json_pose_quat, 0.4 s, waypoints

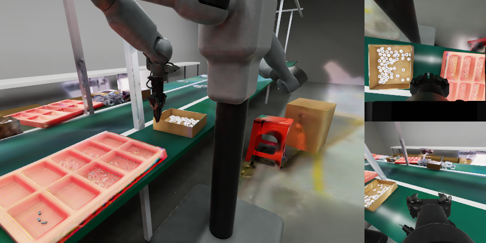R 297 -453 160, 76 30 -58, 36 -93 -1, 89. L 260 163 94, 1 7 -100, -14 99 7, 11. Camera -252 745 379, 51 -78 -36, -84 -55 -1
{"right": {"position": [0.297, -0.453, 0.160], "rotation": [0.088, -0.874, -0.161, -0.450], "gripper": 0.089}, "left": {"position": [0.260, 0.163, 0.094], "rotation": [0.008, -0.071, 0.997, 0.034], "gripper": 0.011}}

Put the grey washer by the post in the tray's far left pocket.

{"left": {"position": [0.283, 0.328, 0.094], "rotation": [0.022, 0.051, 0.996, 0.074], "gripper": 0.000}}
